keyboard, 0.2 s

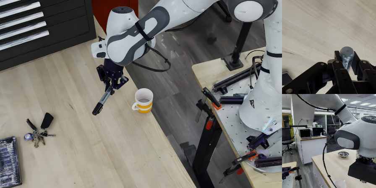R -120 1091 788, -17 95 -26, 84 0 -54, 21. Camera 1207, 0 82 58, 100 0 0

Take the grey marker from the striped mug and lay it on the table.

> a15 f21 s6 k3 j2 x21
